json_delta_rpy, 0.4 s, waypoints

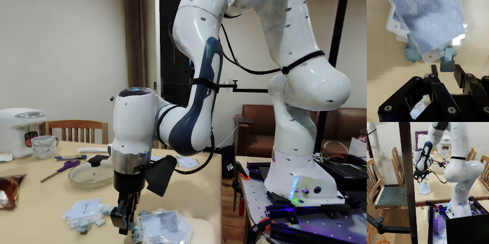R 462 232 50, 13 -1 -99, -4 100 -2, 33. Camera 257 609 417, 16 -96 -23, -99 -16 1

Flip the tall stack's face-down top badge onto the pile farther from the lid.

{"arm": {"rotation": {"roll": -0.1, "pitch": 0.1, "yaw": -0.5}, "grip": 0.00}}
